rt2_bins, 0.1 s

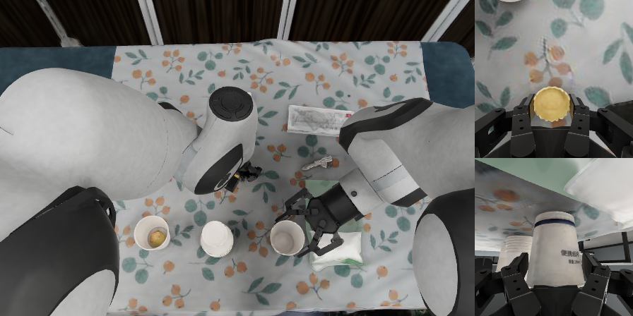R 276 -83 62, -52 72 -46, -81 -58 0, 66. L 426 55 29, 0 0 -100, 41 91 0, 42. Camera 149 19 837, 36 3 -93, 10 -100 0

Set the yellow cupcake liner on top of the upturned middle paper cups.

0 128 128 128 128 128 128 57 128 128 128 128 128 128 249
